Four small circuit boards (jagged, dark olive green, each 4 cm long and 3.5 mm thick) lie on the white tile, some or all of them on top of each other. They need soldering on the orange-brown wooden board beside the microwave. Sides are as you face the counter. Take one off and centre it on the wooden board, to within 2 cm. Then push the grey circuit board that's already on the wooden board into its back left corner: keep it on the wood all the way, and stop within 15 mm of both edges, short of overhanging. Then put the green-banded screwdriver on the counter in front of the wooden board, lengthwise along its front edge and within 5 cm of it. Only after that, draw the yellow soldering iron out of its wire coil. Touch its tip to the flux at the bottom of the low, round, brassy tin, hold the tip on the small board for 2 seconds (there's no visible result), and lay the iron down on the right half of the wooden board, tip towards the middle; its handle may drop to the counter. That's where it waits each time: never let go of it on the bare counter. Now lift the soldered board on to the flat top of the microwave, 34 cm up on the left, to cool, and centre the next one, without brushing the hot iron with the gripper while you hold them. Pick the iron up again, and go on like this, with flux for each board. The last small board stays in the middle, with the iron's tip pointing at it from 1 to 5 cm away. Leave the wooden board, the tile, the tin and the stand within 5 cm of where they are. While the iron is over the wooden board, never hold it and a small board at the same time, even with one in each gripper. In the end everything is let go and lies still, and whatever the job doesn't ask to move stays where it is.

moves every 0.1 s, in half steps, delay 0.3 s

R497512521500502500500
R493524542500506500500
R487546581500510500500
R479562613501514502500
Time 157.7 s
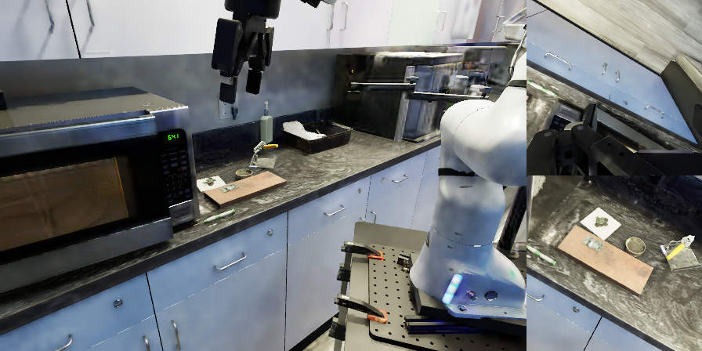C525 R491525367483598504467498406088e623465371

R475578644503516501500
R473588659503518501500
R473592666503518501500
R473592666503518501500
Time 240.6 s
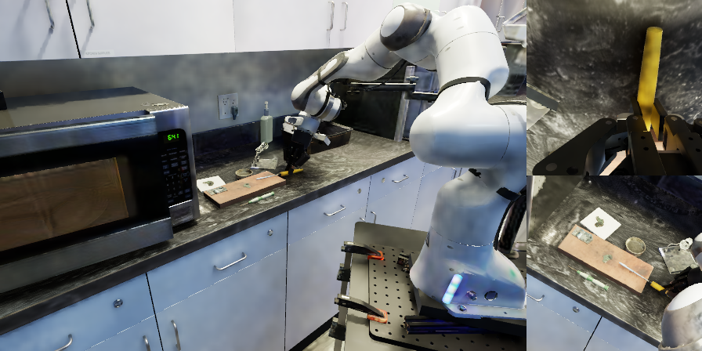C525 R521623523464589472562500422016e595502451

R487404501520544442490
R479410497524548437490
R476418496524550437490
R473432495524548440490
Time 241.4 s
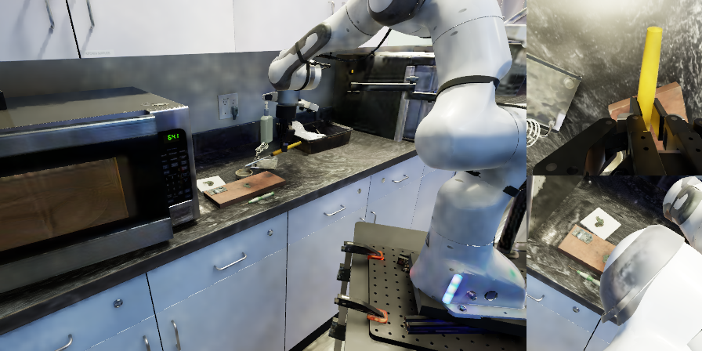C525 R516598523497600493532494405016e580486436

R468512525514526470490
R476534529512518478490
R480548529509514485490
R488552529507510489490
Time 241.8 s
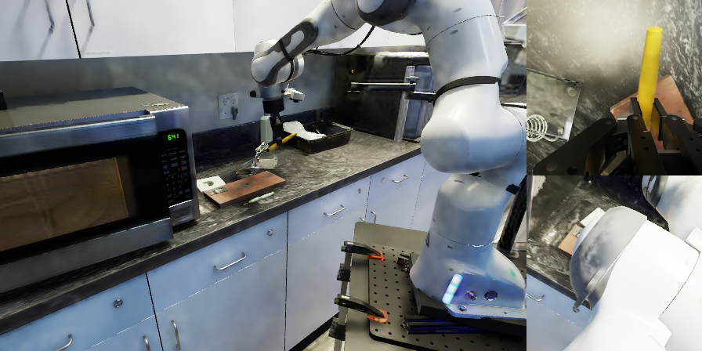C525 R512592520516599499516496401016e572486432

R489550528506508491490
R489542528506506491490
R486536526507504493490
R483532525507504493490
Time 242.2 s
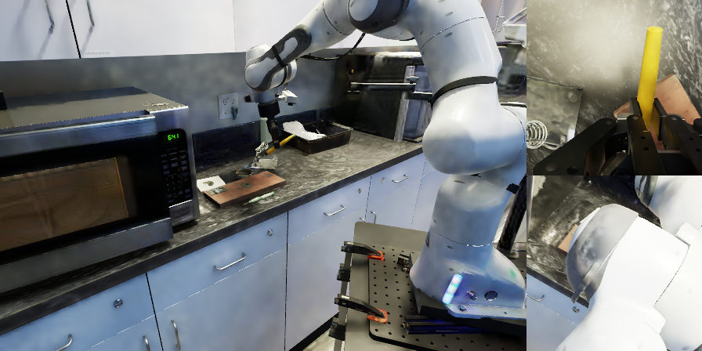C525 R511596520521598499511497401016e569489434

R483530525508504495490
R484528524508504495490
R489528524508504495490
R491526523508504495490
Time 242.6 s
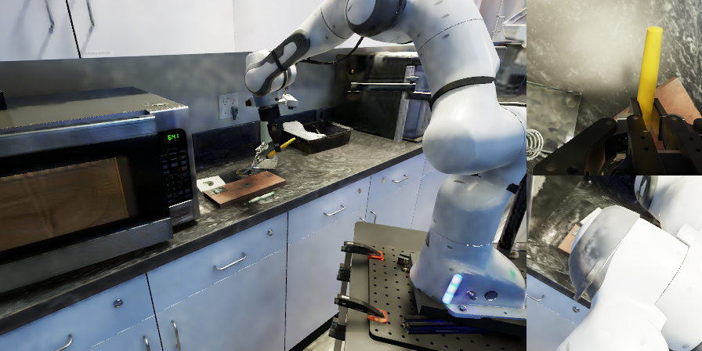C525 R511599520522598498510496401016e568490435

R491526523510504496490
R490526521510504496490
R487524520510502496490
R487524520510502496490
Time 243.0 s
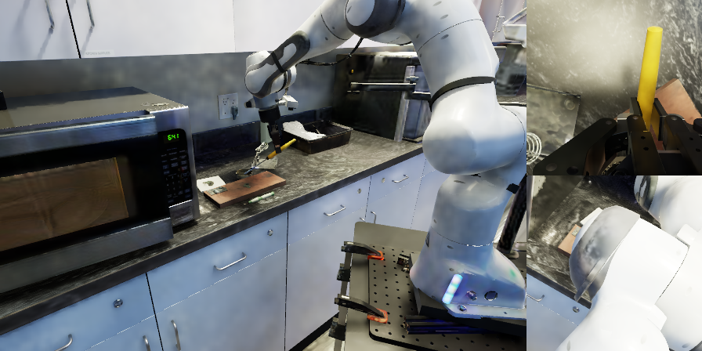C525 R512600521522597498510496401016e568491435

R486524519510502496490
R486524519510502496490
R488522515507502496490
R489516512
R492506510
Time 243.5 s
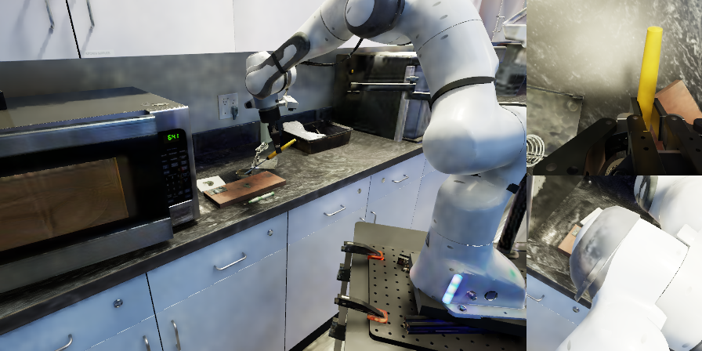C525 R512601521523597500509498400016e568491435

R494502509
R499502506
hold
hold
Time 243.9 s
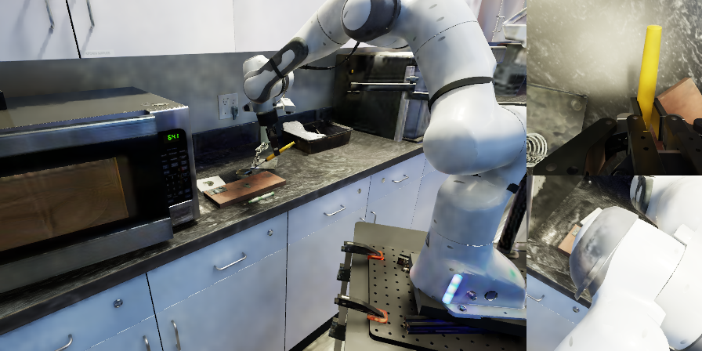C525 R510603523524597502509500400016e566493436

R503496498
R505496497
R505496497
R505496497
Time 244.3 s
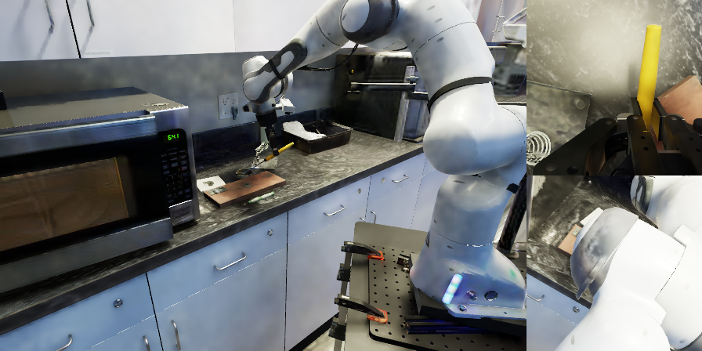C525 R510603524524597502508500400016e566494437

R505496497
R504496495
R502496496
R502496496
R501498497
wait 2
R501480497
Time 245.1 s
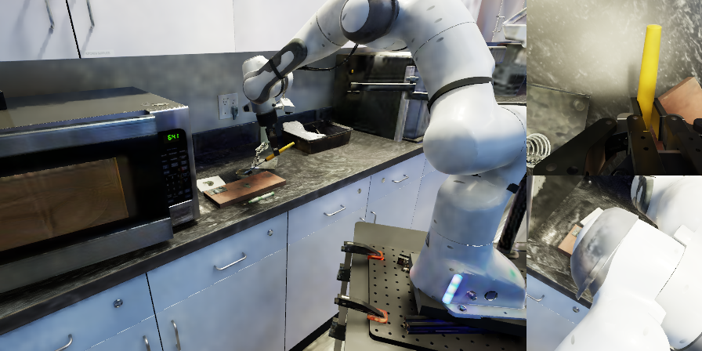C525 R510603523524597502508500400016e566494437

R501460497
R507446481499486503490
R513438464500472507490
R516452443496458509490
R522472427496450512490
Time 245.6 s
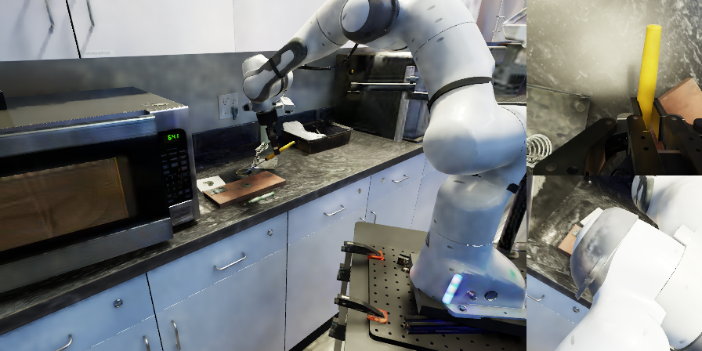C525 R510602524525597502508500400016e566493436

R522492427496452512490
R523506431498456511490
R518514442498464511490
R513514449499468510490
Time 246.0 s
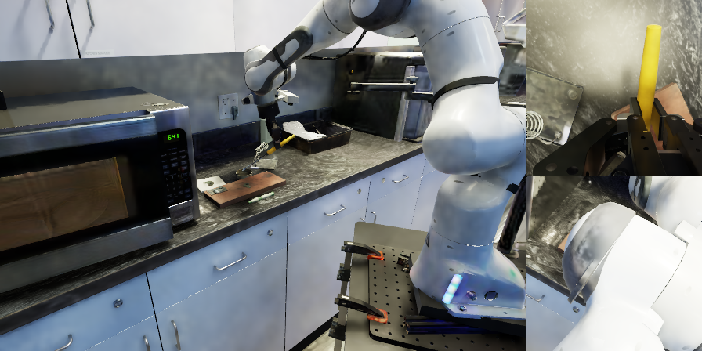C525 R511595519523597505525499403016e569487432

R509516461499474510490
R506516468501478509490
R505518478501484509490
R504518483503488508490
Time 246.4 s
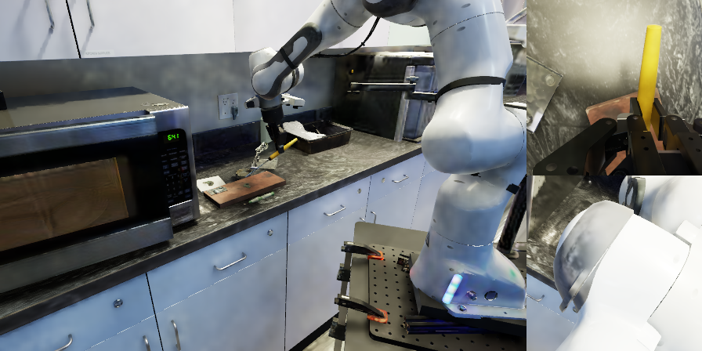C525 R513597512520598506540497408016e573482428

R502516489503492508490
R502512492504494507490
R500510496504494507490
R500508496503494505490
